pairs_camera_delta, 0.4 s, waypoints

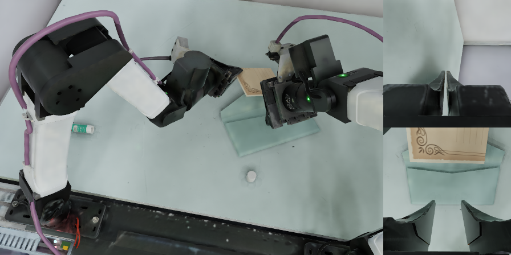R 196 -26 722, -20 -2 98, 94 -27 18, 46. L 107 -139 782, 53 -54 65, 34 -57 -75, 2. Camera 689, 0 -50 -87

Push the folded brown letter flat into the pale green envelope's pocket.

R: position x=+5 y=+10 z=+8 rotation rx=-1.7 ry=+1.8 rz=-1.2 grip=+1 | L: position x=+0 y=-1 z=+0 rotation rx=+0.0 ry=+0.3 rz=-0.5 grip=-2
